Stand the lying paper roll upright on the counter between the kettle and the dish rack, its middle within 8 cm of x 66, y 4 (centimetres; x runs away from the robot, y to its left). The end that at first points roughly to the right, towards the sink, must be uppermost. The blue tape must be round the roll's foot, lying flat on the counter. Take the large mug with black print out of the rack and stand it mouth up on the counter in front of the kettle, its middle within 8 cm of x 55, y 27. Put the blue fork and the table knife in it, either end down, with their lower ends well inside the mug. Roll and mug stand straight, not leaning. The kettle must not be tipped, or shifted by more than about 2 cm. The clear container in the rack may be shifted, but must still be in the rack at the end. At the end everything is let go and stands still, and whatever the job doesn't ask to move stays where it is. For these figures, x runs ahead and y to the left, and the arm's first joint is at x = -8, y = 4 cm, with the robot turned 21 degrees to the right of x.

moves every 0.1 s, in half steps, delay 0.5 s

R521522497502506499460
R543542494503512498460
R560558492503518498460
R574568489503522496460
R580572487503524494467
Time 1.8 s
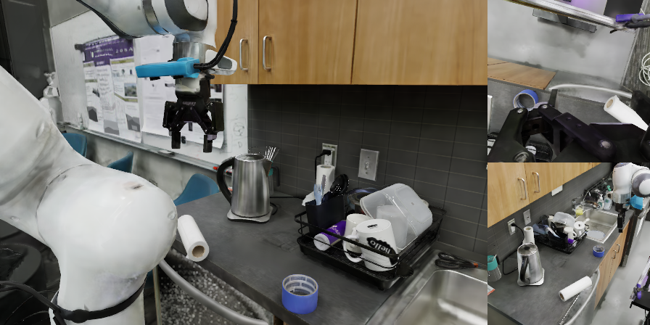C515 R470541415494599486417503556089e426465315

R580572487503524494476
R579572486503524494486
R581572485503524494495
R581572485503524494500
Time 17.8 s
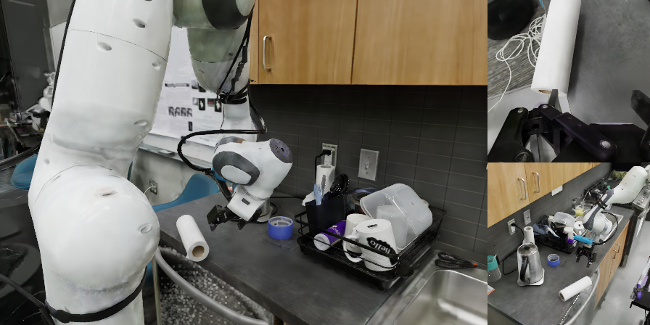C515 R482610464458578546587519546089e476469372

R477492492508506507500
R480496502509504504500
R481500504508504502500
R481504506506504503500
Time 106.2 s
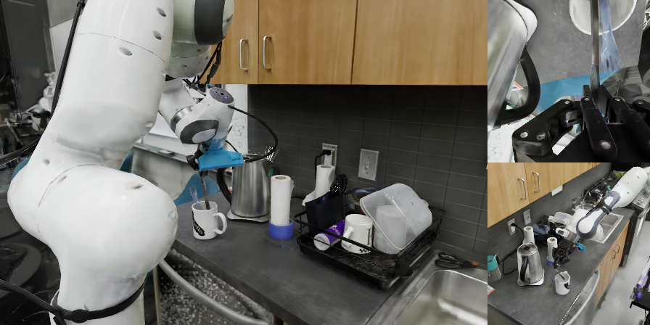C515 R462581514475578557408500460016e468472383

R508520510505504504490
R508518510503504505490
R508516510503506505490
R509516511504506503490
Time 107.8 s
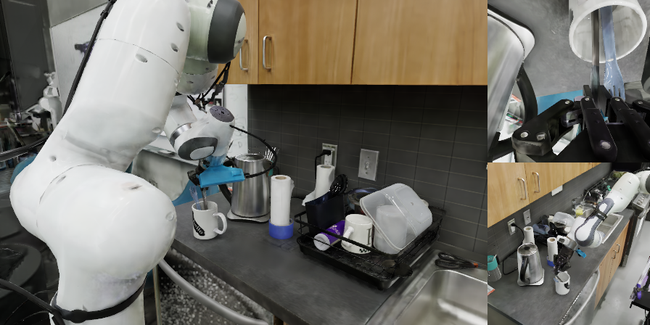C515 R463593513476579557408500460016e473477388

hold
hold
hold
R501500497500500500518
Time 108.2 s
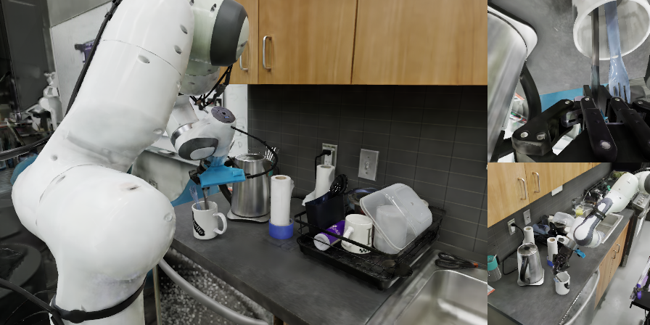C515 R463593514476578558408500461016e474478389

R501500497500500500518
R501500497500500500518
R501500497500500500510
hold
hold
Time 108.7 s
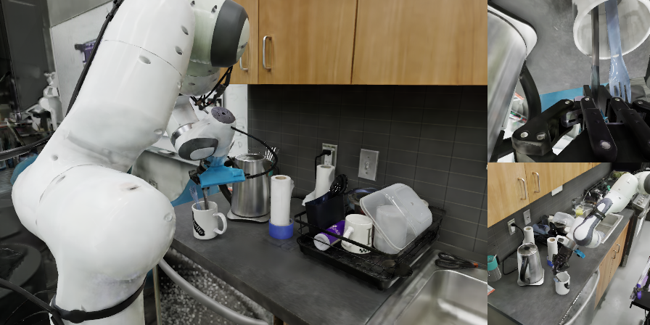C515 R463593515476578558408500461016e474478389

hold
hold
hold
hold
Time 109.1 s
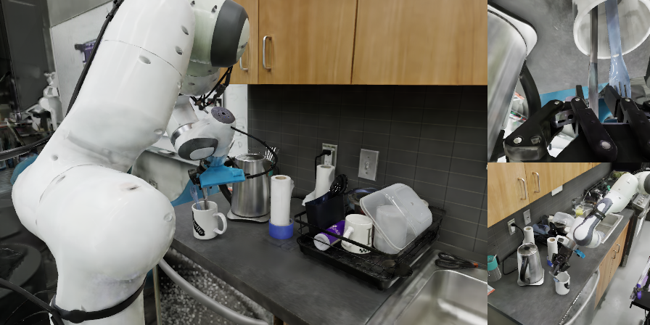C515 R463592515476578558408500461034e474478389

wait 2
R509472475
R518442454
R528418427
R531404407
R531402391
R530406382495498498500
R518434405495498498500
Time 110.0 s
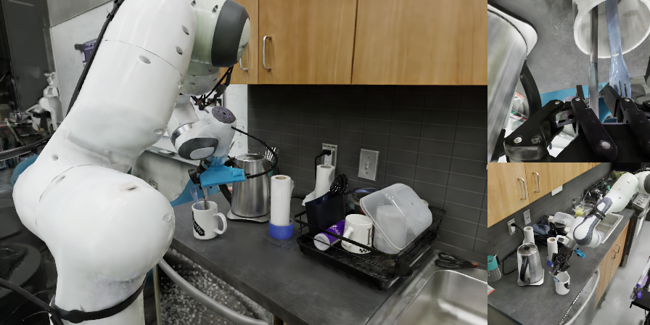C515 R464592514476577559408500462033e474477387

R508458432495498498500
R496480456495498498500
R493492474
R493494483
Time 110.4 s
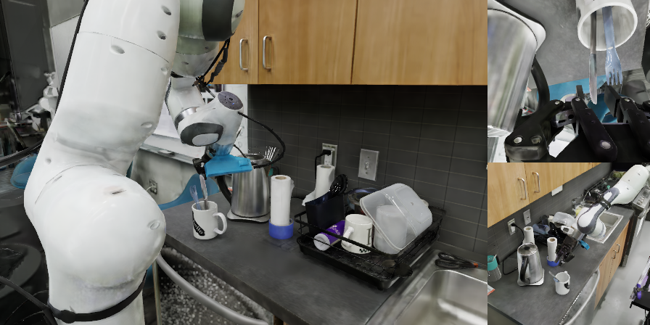C515 R470578504476576560407500463033e470469376

R495494487
R497492490
R499490494
R500492496
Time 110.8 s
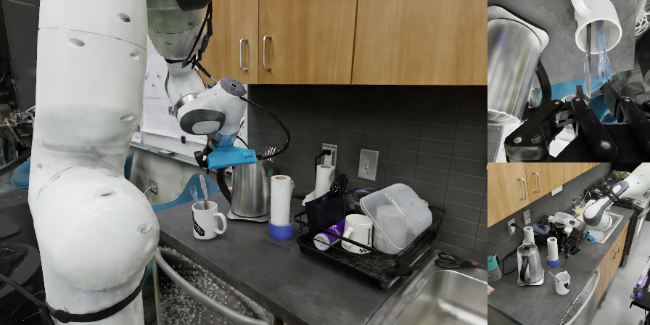C515 R472573497477577559407501462033e463464368

R501496497
hold
hold
hold
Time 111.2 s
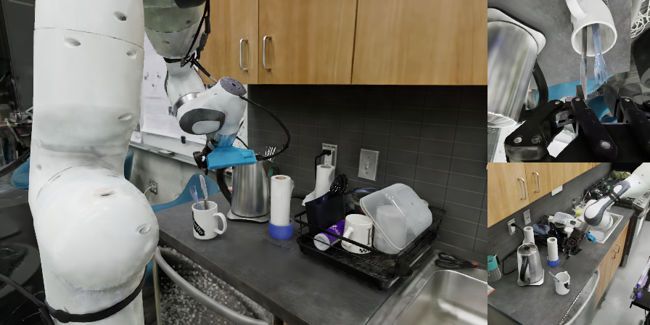C515 R471573496476578558408500461033e462463367

hold
R499502503
R497502504
R497502504
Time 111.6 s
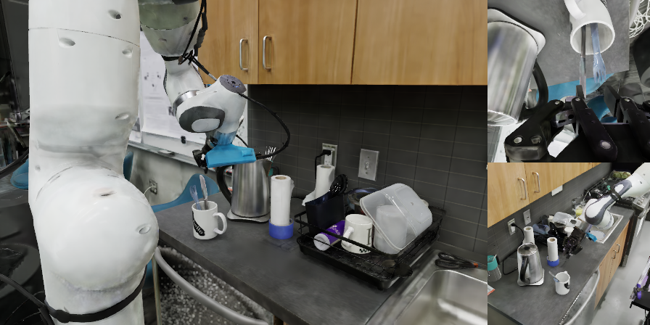C515 R471572495476578558407500462033e461463366

R497502504
R497502504
R497502504
R497502504
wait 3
R502502503
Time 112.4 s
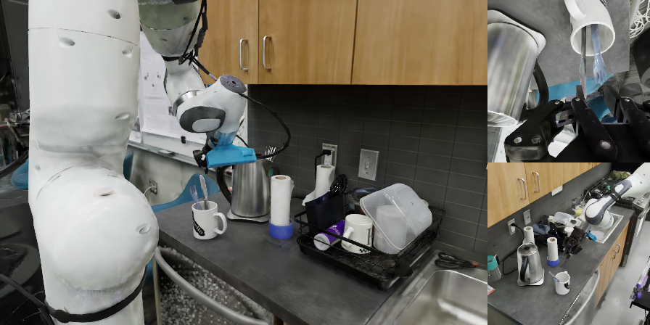C515 R471572495476578558407500462033e461463366

hold
hold
R502498503
R502498503
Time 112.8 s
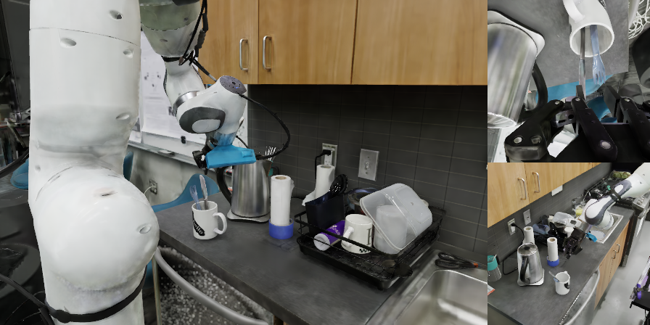C515 R471573495476578557408499462033e461463366

done
